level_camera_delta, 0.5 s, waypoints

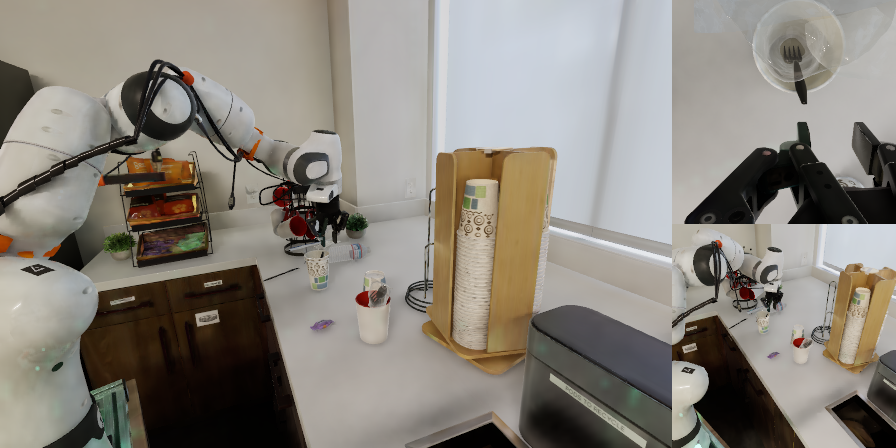R -43 333 995, -5 98 21, 90 -5 43, 38. Camera 521, -2 27 96, 100 6 0

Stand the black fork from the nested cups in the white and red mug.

R477497507502499508501
